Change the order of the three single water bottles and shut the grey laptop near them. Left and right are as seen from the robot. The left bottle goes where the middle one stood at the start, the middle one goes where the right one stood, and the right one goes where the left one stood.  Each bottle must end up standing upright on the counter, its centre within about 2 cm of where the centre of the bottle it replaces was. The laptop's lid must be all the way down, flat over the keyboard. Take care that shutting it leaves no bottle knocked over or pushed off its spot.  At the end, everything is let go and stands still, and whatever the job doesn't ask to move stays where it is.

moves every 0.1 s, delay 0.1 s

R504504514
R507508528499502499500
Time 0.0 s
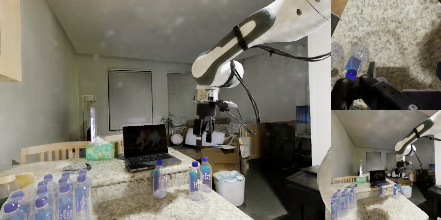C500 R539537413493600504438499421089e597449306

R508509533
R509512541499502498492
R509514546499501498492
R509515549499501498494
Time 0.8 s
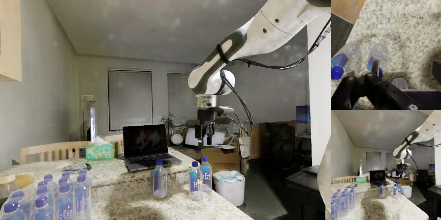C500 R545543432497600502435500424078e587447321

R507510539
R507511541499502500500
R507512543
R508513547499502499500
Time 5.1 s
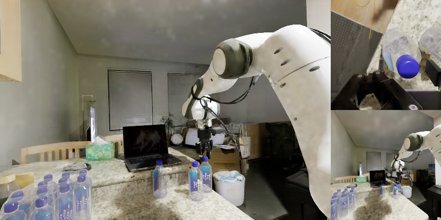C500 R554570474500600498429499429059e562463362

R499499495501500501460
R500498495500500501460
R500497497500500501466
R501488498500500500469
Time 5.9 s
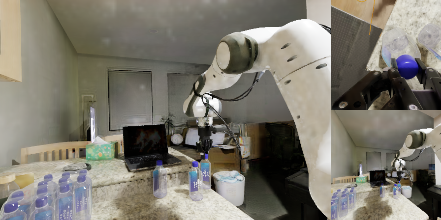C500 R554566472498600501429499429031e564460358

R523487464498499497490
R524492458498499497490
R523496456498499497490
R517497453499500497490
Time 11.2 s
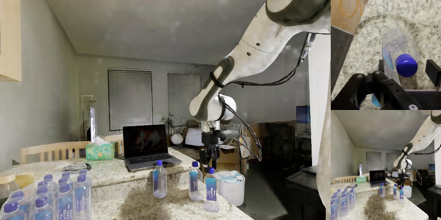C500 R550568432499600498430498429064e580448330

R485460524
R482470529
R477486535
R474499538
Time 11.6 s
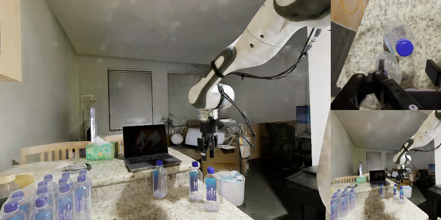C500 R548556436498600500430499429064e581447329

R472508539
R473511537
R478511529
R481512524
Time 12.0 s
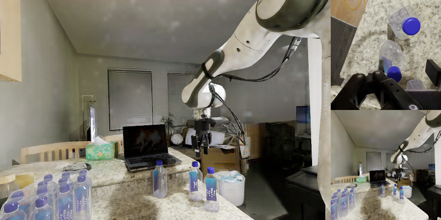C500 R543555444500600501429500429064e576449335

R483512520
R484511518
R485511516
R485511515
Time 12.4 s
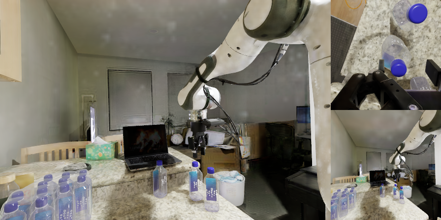C500 R541557448501600500429501430064e572450340

R485511514
R485511514
R485511514
R487510512
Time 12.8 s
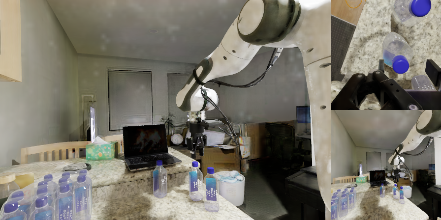C500 R539559451501600500429501430064e570451342

R489508510
R490507508
R490506507
R490506506
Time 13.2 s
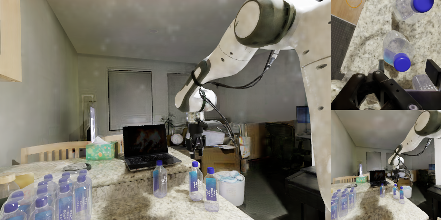C500 R539559452501600500429501430064e568452343

R490506506
R492506506
R495505505
R499503503
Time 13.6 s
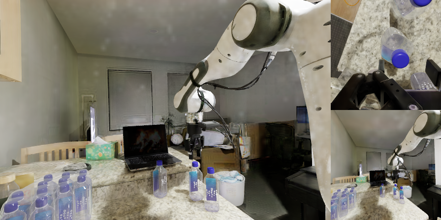C500 R537560453500600499429499429064e567453345

hold
hold
R501498498
R500498498
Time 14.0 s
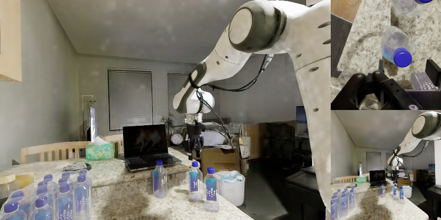C500 R537561454500600499429499429064e566453346

R500498498
R500498498
R500498498
R500499498
R500499498
R500499498
R500499498
R500500498
R500500498
R500501498
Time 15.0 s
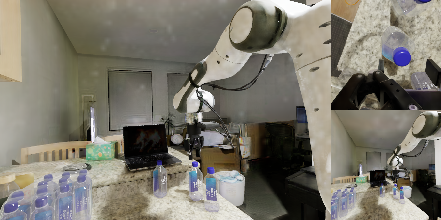C500 R536561454500600499430499429064e567453346

R500501498
R501501498
hold
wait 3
R500510501
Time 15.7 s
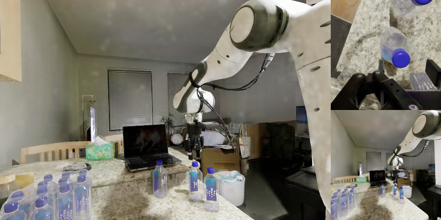C500 R536561453499600498430498429064e567453345

R501520501
R501526502
R500530504502500500500
R500523506
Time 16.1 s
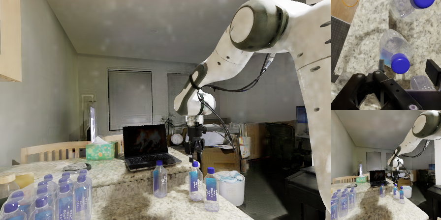C500 R537564452499600498429498429064e567453346

R499516507
R499509508
R498505508
R498504508501499500460
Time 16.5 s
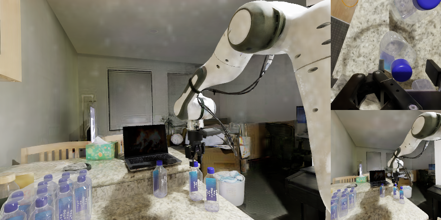C500 R537568451500600499429499430064e566454346

R499505507501499500460
R499504506501499499460
R500503505500500499460
R500501503500500499460
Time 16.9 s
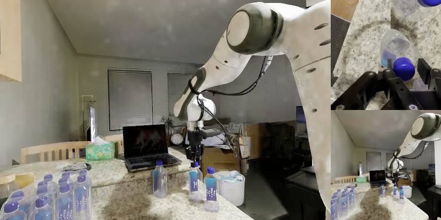C500 R537570453499600500430499429037e565454347

R500499503500500500467
R500490501500500500469
R500480500500500500469
R509475509499500500469
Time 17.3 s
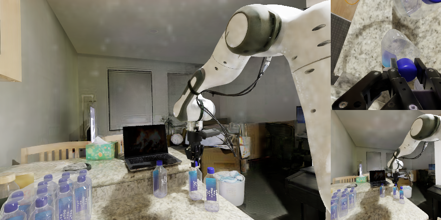C500 R537569454500600500430500429031e565454348

R519471516
R521476515
R526484520
R528493524
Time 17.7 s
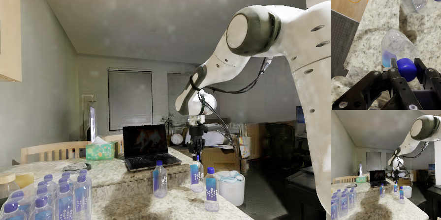C500 R541562459499600501430500429031e566455349

R528498527
R527505528
R522508525
R518509521
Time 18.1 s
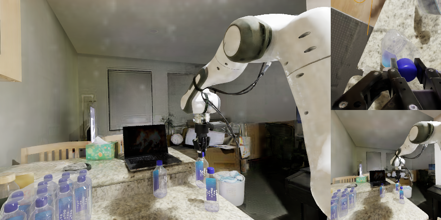C500 R549562467499600501429500429031e566457353

R514508517
R510505512
R506505506
R503505502
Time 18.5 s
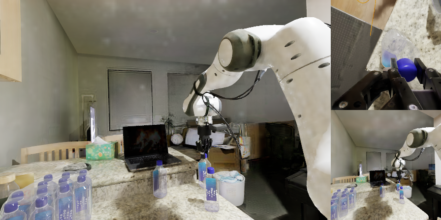C500 R554565472499600501430500429031e565460359

R501506499
R501506498
R501507498
R501507499
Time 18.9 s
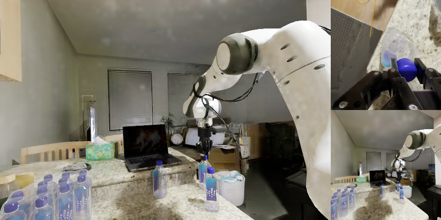C500 R554568473500600500430499429031e564461360

R501504499
hold
hold
hold
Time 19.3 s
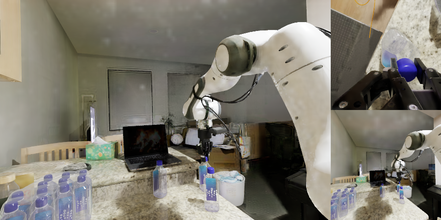C500 R554570473500600499430499429031e564462361

hold
R501499500501500500533
R501500499501500500533
R500499499501500500533
R500499498500500500525
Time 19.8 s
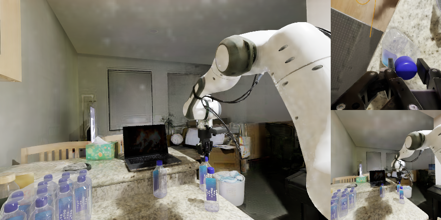C500 R554569473500600500430500429043e564462361

R499482497500500500516
R498464497500500500507
R485459494
R473459489
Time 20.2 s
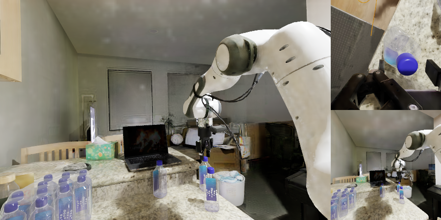C500 R554566474499600501430500429064e564462360

R467467486
R461480484498501498500
R459491484498502497500
R458497485498502496500
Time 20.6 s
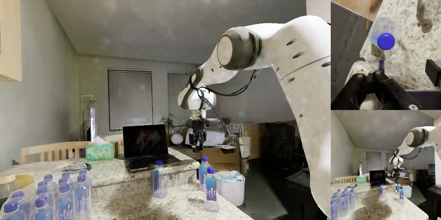C500 R543557473496600502431499428064e563460357

R471499488498502496500
R471499489498502495500
R470499491498502495500
R464500491498502495500
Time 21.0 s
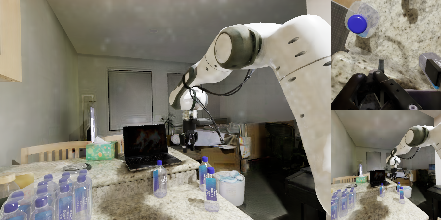C500 R530556470496600501430498428064e560460356

R472501493499501495500
R471502493499501495500
R469502493499502495500
R463501493499502495500
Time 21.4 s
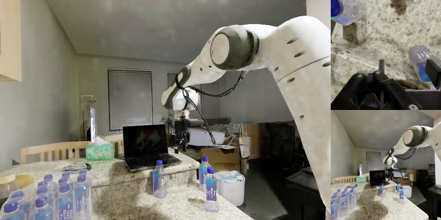C500 R519557467495600500431497428064e557461356

R472501494499502495500
R470501494499502495500
R471502495499502495500
R470502495499502495500
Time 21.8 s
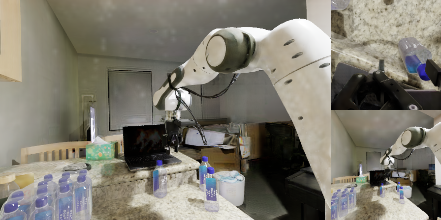C500 R508557465495600500431497428064e554462356

R472502495499502495500
R482502497499502495500
R487504497499502495500
R491506498499502495500
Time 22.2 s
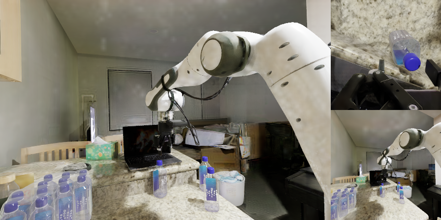C500 R499557464496600500431497428064e550464357

R492507498499502495500
R493507497499502495500
R493506497499502496500
R494505497500502496500
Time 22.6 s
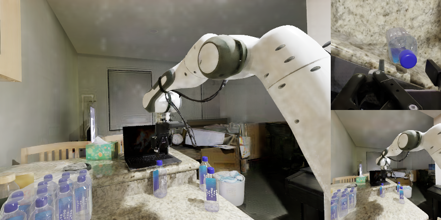C500 R495559464496600500431497428064e549466358

R494505497500502496500
R494505497500502496500
R495504498500502496500
R498503499500502496500
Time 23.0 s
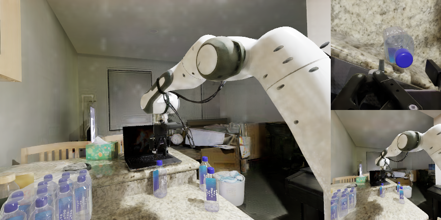C500 R493560463497600500431497428064e548467358

R500502500500502496500
R502501500500502496500
R502501500500502496500
R502501499500501497500
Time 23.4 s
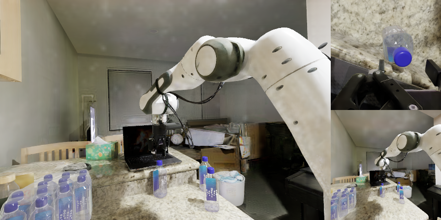C500 R492561463497600500430498429064e547467359

hold
hold
hold
hold
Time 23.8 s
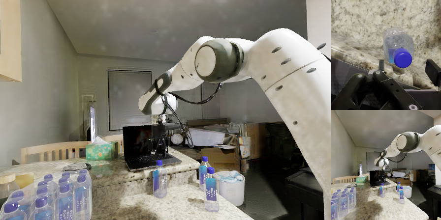C500 R492561463500600500430500429064e547468359

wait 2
R500509500
R500518500
R499525500
R499529500
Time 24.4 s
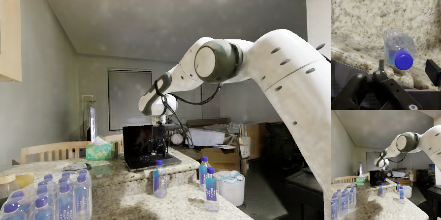C500 R493563463500600499429500429064e546468359

R498522500
R498513500
R498505500
hold
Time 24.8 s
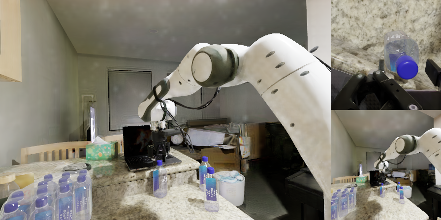C500 R493569463502600498430500429064e545470361

R499500500501500502460
R499500499501500502460
R499501498501500502460
R499501497500500502460
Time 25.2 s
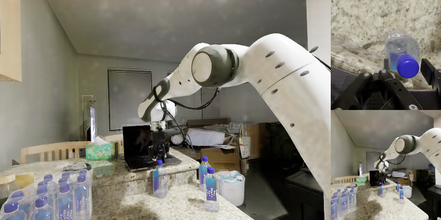C500 R492569464501600499430501429046e545470361

R500500496500500501460
R500498496499500501468
R500490496499500501469
R500481497499500501469
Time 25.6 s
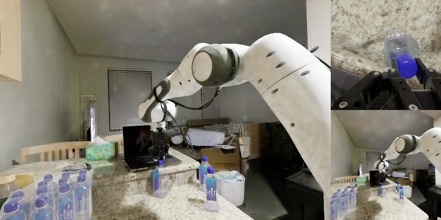C500 R492570464501600500430501429031e545470361

R513474495499500501469
R526469493
R527472492
R536477490
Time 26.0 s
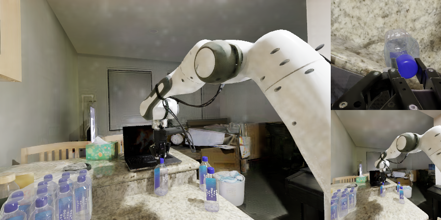C500 R495566463500600500429500430031e547468359

R542483489
R544488489
R548489490
R549490491
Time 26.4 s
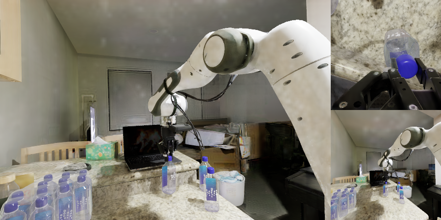C500 R506564460499600498428498430031e553462356

R546489492502498499490
R547490492503498499490
R548490492503498499490
R546490493503498498490
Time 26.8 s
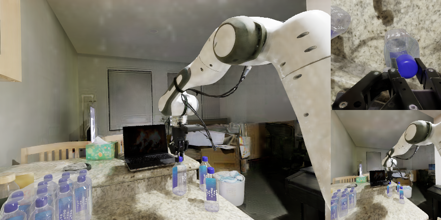C500 R519564457499600497428497430031e559458352

R543493495502498498490
R537495497502498499490
R530497499503498499490
R525497501503498499490
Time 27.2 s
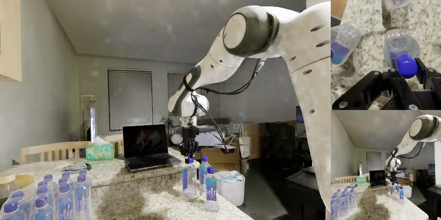C500 R531565453499600497428497431031e564455348

R520495503503498499490
R514495505503498498490
R510495507503498498490
R507496508503498498490
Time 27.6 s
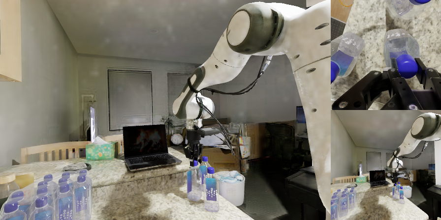C500 R535568451499600497428497430031e565454347

R506497509502498498490
R506498510502498499490
R505498511502498499490
R505498511503498499490
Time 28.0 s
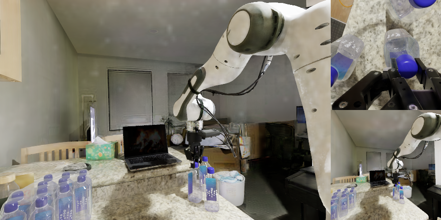C500 R536570451499600497429497430031e565454347

R505498511502499499490
R505498511
R505498511
R505498511
R505498511
R505498510
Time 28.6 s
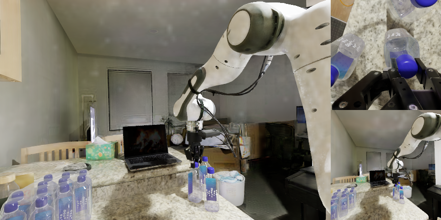C500 R536570451499600498429498430031e566454347

R503497509
R502497507
R500497506
R499497504
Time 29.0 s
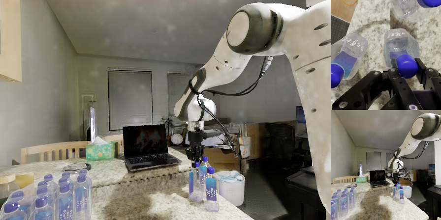C500 R537570453499600499429499430031e565454347

R499497503
R499497501
R499498499
R499498497
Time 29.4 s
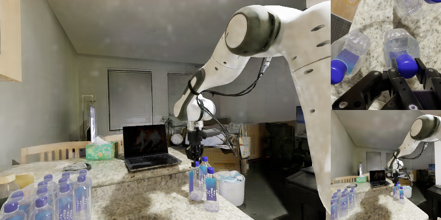C500 R537569454500600500429500429031e565455348

R500499496
R500499496
R499499497
R499499498
R499499498
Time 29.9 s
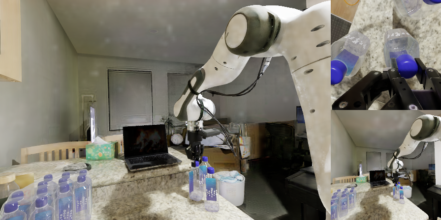C500 R537569454500600499430499429031e565455348

hold
hold
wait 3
R500499499500500500533
R500499499500500500533
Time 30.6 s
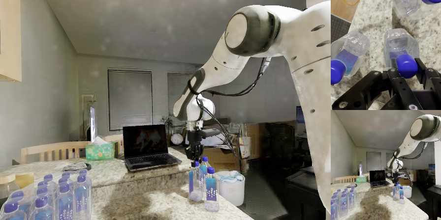C500 R537569454500600499430499429031e565455348

R500499499500500500533
R501499499500500500525
R502486498500500499516
R502472498500500499507
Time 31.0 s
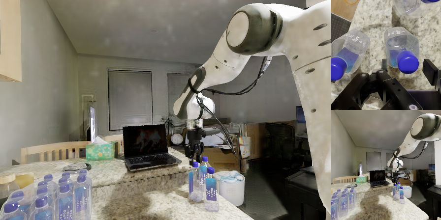C500 R537567454499600500429499429060e566454347

R509465485
R517463472
R523477461
R524492456
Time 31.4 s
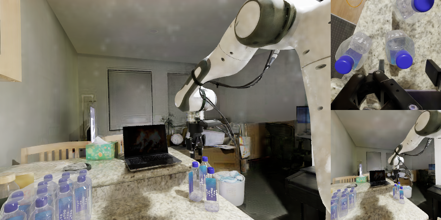C500 R540557451501600500429501429064e570452342

R521503457
R517509462
R510509474
R507510481
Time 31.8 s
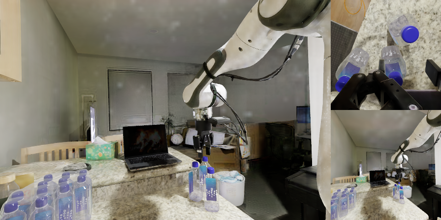C500 R546555440501600498429500429064e578448333

R506511487
R506512490
R505512492
R505511493
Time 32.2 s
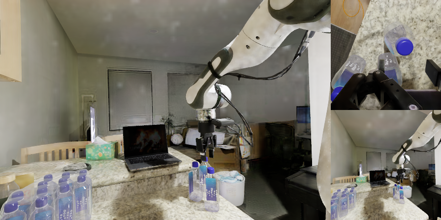C500 R548557435501600498429499429064e580447330

R505510494
R505509494
R505509495
R504507497
